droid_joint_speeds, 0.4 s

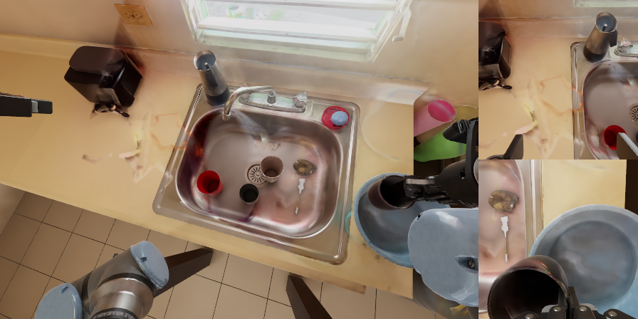R joints -80 -81 -118 -71 94 10, 418 -356 341, 0 6 -100, 0 -100 -6, 6. L joints -45 -52 -111 -85 71 41, 371 364 569, 49 1 -87, 0 -100 -1, 88. Camera 268 -69 823, 29 20 -94, 25 -96 -12

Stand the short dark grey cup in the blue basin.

[-0.02, -0.06, -0.09, 0.15, 0.00, -0.02, 1.00, 0.00, 0.00, 0.00, 0.00, 0.00, 0.00, 0.00]
